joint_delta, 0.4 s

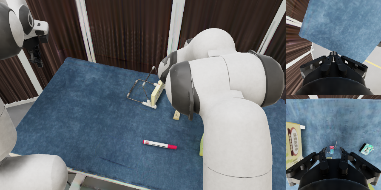R joints 24 39 -11 -104 9 141 -35, 624 -96 41, -1 -2 -100, -2 -100 2, 47. L joints 23 15 8 -114 -2 129 49, 513 560 204, 0 1 -100, -88 -48 -1, 1. Camera -99 -95 872, 63 18 -75, 28 -96 0

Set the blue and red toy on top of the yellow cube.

R493511509507507516495496 L500500500500500500500499
